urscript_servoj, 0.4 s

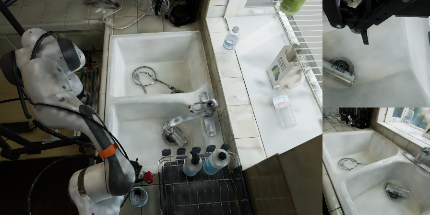R joints -61 25 -8 -93 26 77 36, 292 -413 76, 14 70 -70, -95 30 11, 87. Camera 418 -627 931, 4 45 -89, 100 -9 0
servoj([-1.0671, 0.4336, -0.1393, -1.6244, 0.4617, 1.3525, 0.6254])
rq_move(1)

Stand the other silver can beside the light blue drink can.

servoj([-0.9582, 0.3661, -0.0871, -1.7918, 0.3745, 1.4659, 0.5517])
rq_move(0)
